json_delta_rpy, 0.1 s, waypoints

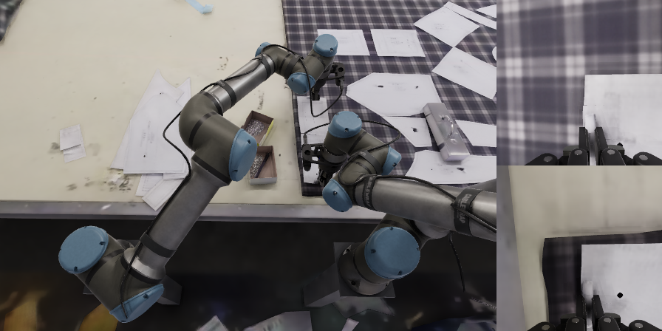R 285 -275 28, 0 0 -100, 100 -2 0, 8. L 674 -287 30, 21 -11 -97, -98 0 -22, 8. Camera -180 -17 925, 50 0 -86, 1 -100 1

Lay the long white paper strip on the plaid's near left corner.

{"right": {"position": {"x": -0.1, "y": -0.5, "z": -2.9}, "rotation": {"roll": -0.3, "pitch": -0.2, "yaw": 0.4}, "grip": 0.00}, "left": {"position": {"x": -0.2, "y": 1.3, "z": -6.5}, "rotation": {"roll": 0.1, "pitch": 0.3, "yaw": 0.0}, "grip": 0.00}}
